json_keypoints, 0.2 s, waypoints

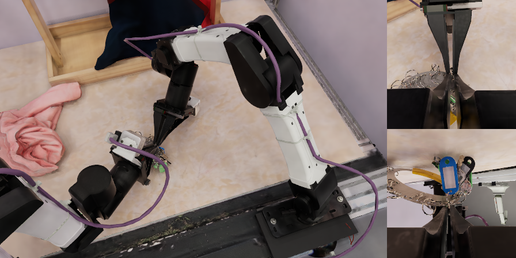R 257 -22 76, -50 46 -73, -71 -71 4, 6. L 234 1 85, 69 -71 -10, -72 -70 0, 6. Camera -118 3 724, 50 -15 -85, -30 -95 -1
{"right": {"points": [317.4, -78.2, 163.0, 266.0, -13.3, 75.2, 247.8, -31.5, 76.1]}, "left": {"points": [150.7, 86.7, 96.9, 224.4, -8.0, 84.5, 243.1, 10.1, 84.5]}}

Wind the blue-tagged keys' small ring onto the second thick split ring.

{"right": {"points": [317.3, -78.1, 163.1, 263.9, -15.0, 75.5, 249.7, -29.1, 76.3]}, "left": {"points": [150.7, 87.7, 95.8, 220.7, -10.7, 83.5, 246.8, 14.6, 83.5]}}
